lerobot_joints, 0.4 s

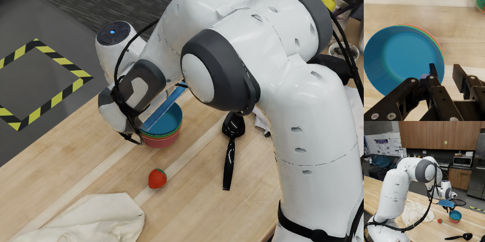R joints -11 23 -3 -124 -17 150 0, 551 -162 83, 0 -17 -98, 0 98 -17, 29. Camera -100 472 1157, 42 -50 -76, -77 -64 0
{"j1.pos": -11.4, "j2.pos": 22.7, "j3.pos": -2.9, "j4.pos": -124.0, "j5.pos": -17.0, "j6.pos": 149.5, "j7.pos": 0.0, "grip.pos": 33}

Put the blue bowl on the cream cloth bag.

{"j1.pos": -11.3, "j2.pos": 23.1, "j3.pos": -3.1, "j4.pos": -123.7, "j5.pos": -17.0, "j6.pos": 149.8, "j7.pos": 0.0, "grip.pos": 34}
